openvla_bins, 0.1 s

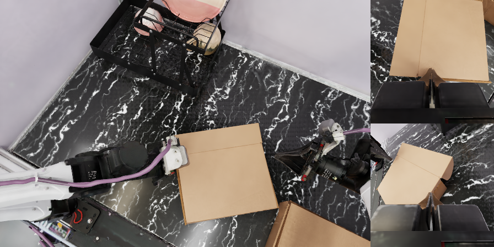R 260 87 649, -79 -40 46, 61 -50 62, 0. L -11 111 643, 85 -2 52, 23 91 -34, 0. Camera 750, -1 -35 -94

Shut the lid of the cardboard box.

128 128 128 128 128 128 0 128 129 131 128 128 128 0
